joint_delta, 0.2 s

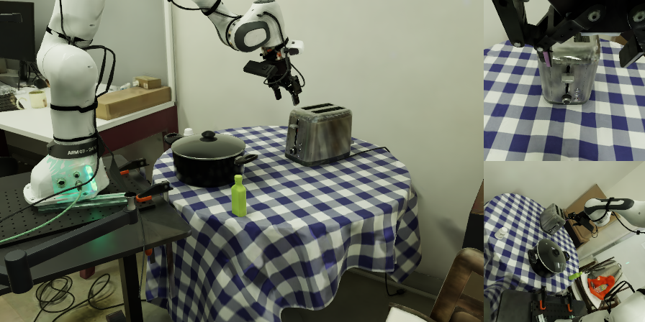R joints 3 21 -8 -115 8 153 -12, 682 -44 238, 30 1 -95, 4 -100 0, 87. Camera -207 -1185 609, 49 79 -38, 85 -53 0

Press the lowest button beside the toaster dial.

R501485498478498498507499
